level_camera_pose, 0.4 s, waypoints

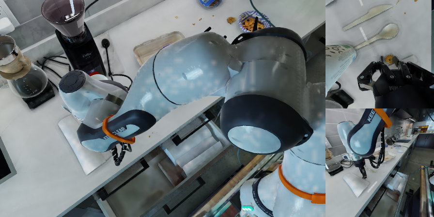R -218 825 314, 0 100 0, 26 0 -96, 40. Camera 836, 0 89 45, 100 0 0
R445706329500600500526500404040

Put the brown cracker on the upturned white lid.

R445706329500600500526500404027
